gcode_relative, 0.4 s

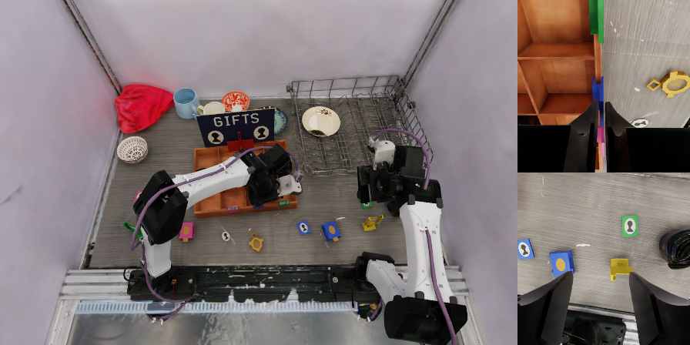R 214 -315 192, 56 10 -82, 18 -98 0, 58. L 231 5 88, 3 -24 -97, -100 -10 0, 3. Camera -167 -5 978, 50 1 -87, -1 -100 -2

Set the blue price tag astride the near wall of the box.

T1 G91 G1 X0.0 Y0.0 Z0.0 A0.0 B0.0 C0.0 S58.2
T2 G91 G1 X0.4 Y0.0 Z-6.3 A0.0 B0.0 C0.0 S0.0
